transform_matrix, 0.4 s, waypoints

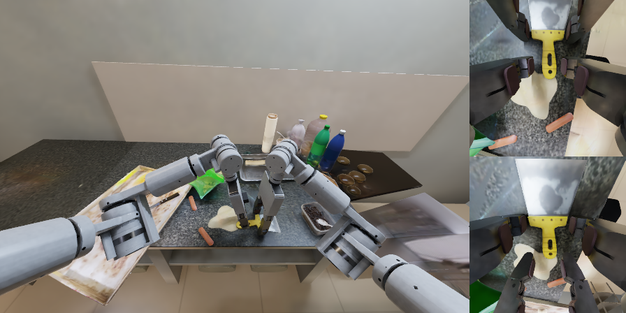R 515 -147 14, -2 10 -99, -100 -6 1, 101. L 506 -72 49, 2 -25 -97, -99 -10 0, 71. Base. Camera 61 1 760, 80 -2 -60, 0 -100 4
right matrix: 0.063 -0.998 -0.020 0.515 -0.993 -0.065 0.103 -0.147 -0.104 0.013 -0.995 0.014; gripper: 0.101
left matrix: 0.101 -0.995 0.025 0.506 -0.964 -0.104 -0.245 -0.072 0.247 0.001 -0.969 0.049; gripper: 0.071
base: 0.000 0.000 0.000

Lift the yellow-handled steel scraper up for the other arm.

right matrix: 0.061 -0.998 -0.021 0.515 -0.993 -0.063 0.103 -0.147 -0.104 0.014 -0.995 0.013; gripper: 0.077
left matrix: 0.100 -0.995 0.026 0.506 -0.964 -0.104 -0.245 -0.072 0.247 0.000 -0.969 0.049; gripper: 0.070
